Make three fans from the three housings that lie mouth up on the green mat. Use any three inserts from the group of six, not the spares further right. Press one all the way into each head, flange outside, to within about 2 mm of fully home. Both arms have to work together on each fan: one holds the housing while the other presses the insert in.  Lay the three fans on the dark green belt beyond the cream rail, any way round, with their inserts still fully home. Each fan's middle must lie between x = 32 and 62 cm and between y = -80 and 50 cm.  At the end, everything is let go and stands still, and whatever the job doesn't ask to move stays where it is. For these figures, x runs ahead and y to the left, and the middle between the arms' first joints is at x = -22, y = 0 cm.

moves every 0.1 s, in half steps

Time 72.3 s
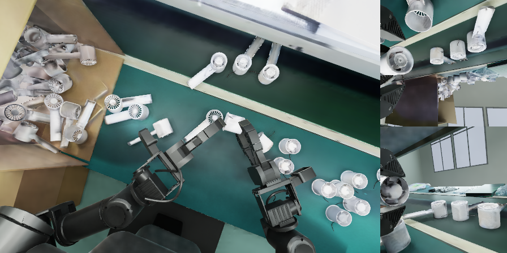C585 R531657266464515592494598482049e553632121 L516652265575532558527405518074e395642185

R497490508493510514490 L499498498494498492500
R498492510492510512490 L497496499493498490500
R498492512492512512490 L499492498492498486500
R497490508494510511490 L497494499493498490500
R497492503498504505490
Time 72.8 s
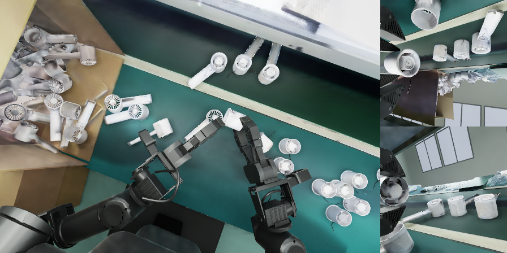C585 R531655268470518594483596476049e547634121 L516651264577529557518405524074e394641183

R498494501e508498499
Re510498498
R498496501
hold
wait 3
L509502511
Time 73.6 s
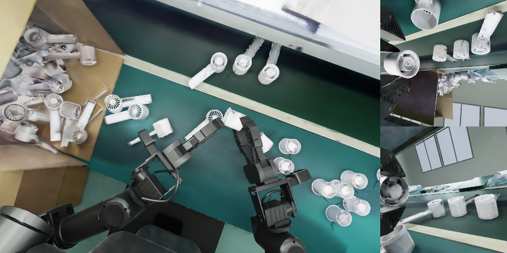C585 R531655268470518594482596476049e548633121 L516651265577529557518405524074e395642183

L518506523
L524508531
L524508531
L523506527503500501500
Re514496498 L520506526
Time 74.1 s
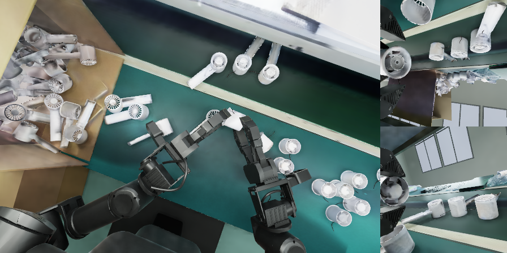C585 R531655268471518594482596476049e548633121 L521653271576529558518405524074e400645187

Re516496497 L513504514501500502460e506510530
L505500507501500502460e497504528
L504498498503502501460
L504498498502502499460
R497502499500500500526 L503498497502502499460
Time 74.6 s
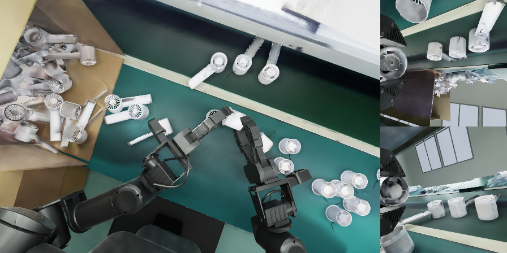C585 R531655268471518594482596477049e550633121 L522653273576529558518405524056e401646191

R497502499500500500526 L503498497500502500460
R507500482500500500523 L491498499502502504490
R520496465500500500510 L477498508505500507490e476494519
R527500456507492491500 L476498506508500514490e477494518
R531504456516484482500 L484498498510502519490
